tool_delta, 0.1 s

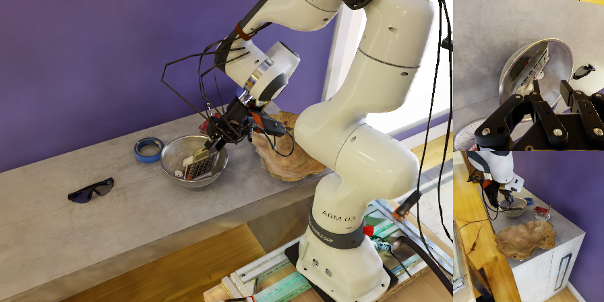R -33 895 977, -56 82 -13, -71 -56 -43, 36. Camera 1032, 0 68 73, 100 0 0

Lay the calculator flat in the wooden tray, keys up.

R501481480495501547499
